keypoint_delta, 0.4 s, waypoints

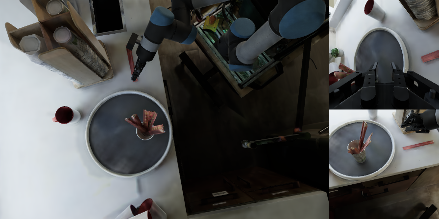R -129 874 245, -44 71 -55, 9 65 76, 26. Camera 1095, 0 99 10, 100 0 0

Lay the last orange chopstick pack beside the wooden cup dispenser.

R559445347488483495436457509
